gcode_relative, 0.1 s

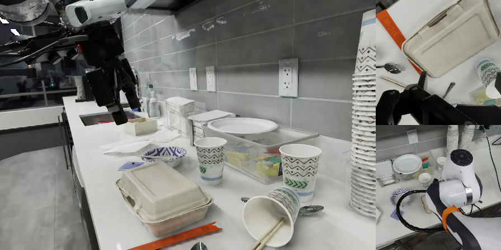R 380 -100 226, 27 -6 -96, 71 68 15, 89. Camera 151 -544 307, 63 75 -21, 75 -66 -7

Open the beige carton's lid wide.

G91 G1 X1.8 Y0.6 Z-9.7 A1.1 B-0.6 C-3.9 S88.6
